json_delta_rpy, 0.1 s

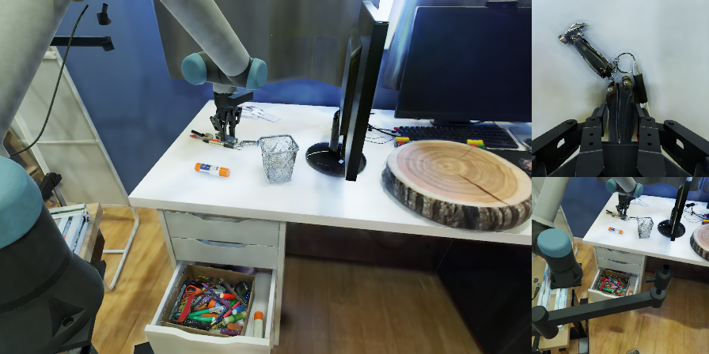R 365 604 35, -1 0 -100, -80 -60 1, 31. Camera 237 -313 490, 23 79 -57, 96 -27 1

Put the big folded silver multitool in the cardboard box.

{"arm": {"position": {"x": -0.1, "y": 0.0, "z": 4.3}, "grip": 0.00}}
